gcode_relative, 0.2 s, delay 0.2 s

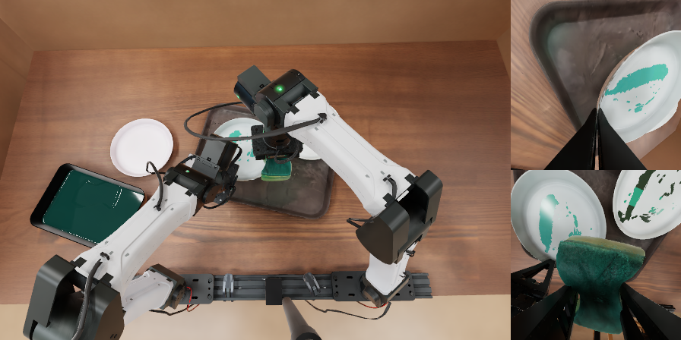R 303 -8 171, 1 1 -100, 7 -100 -1, 47. L 272 108 82, 32 -17 -93, 85 -39 36, 3. Camera 61 32 794, 31 1 -95, -2 -100 -1

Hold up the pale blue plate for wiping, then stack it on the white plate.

T1 G91 G1 X-0.1 Y3.9 Z-6.6 A-0.4 B0.4 C-0.1 S41.4
T2 G91 G1 X-9.2 Y-5.8 Z1.1 A0.5 B0.7 C-1.2 S0.0
